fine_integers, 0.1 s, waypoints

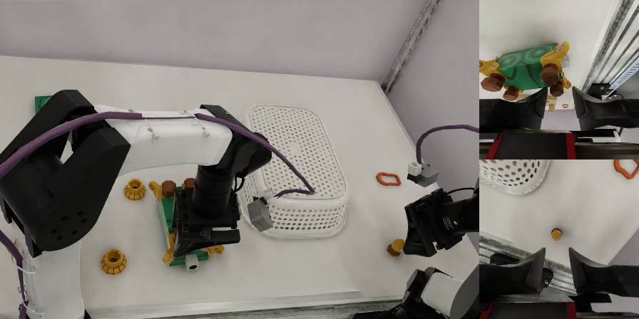R 148 -363 72, 46 20 -87, 42 -91 2, 53. L 164 104 85, -2 0 -100, -100 0 2, 56. Camera -249 190 731, 66 -24 -71, -15 -97 19
14828,-36342,7231,-28763,-6362,-7764,5270,16363,10429,8519,22136,-22133,-232,5589

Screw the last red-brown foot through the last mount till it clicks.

14842,-36334,7183,-28724,-6339,-7774,5302,16836,10090,8715,27493,-15069,-73,5602
